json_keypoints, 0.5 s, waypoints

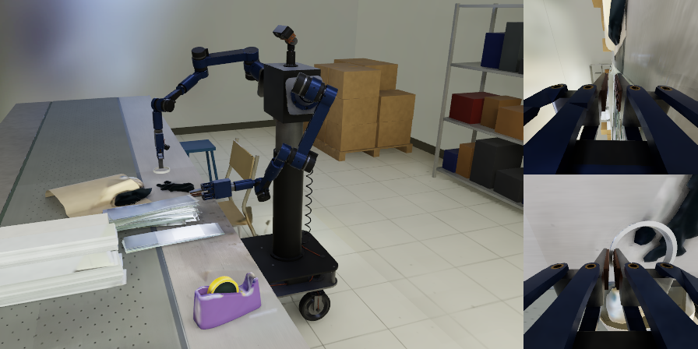R 583 -261 82, 1 0 -100, 0 100 0, 5. L 481 123 57, 100 3 -5, -5 3 -100, 9. Base. Head 0 47. Camera 784 2102 874, -29 -89 -34, -95 31 0
{"right": {"points": [582.6, -261.4, 202.0, 583.4, -273.7, 82.0, 583.3, -248.3, 82.1]}, "left": {"points": [361.1, 119.5, 62.7, 480.1, 123.7, 42.1, 481.6, 122.9, 71.4]}, "base": [0.0, 0.0, 0.000], "head": [0.000, 0.813]}

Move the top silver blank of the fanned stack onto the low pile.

{"right": {"points": [582.5, -261.5, 201.9, 583.2, -271.3, 81.9, 583.1, -251.3, 81.9]}, "left": {"points": [362.8, 118.4, 62.5, 481.9, 122.6, 42.7, 483.3, 121.7, 70.5]}, "base": [0.1, 0.2, 0.000]}
